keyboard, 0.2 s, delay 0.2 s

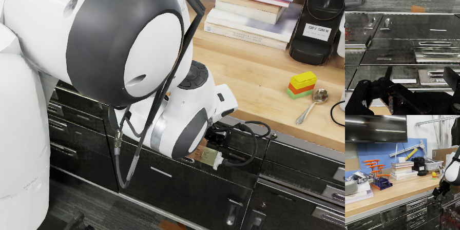R 80 719 589, 15 94 32, -90 0 43, 83. Camera 1012, 0 73 69, 100 0 0

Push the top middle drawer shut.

-
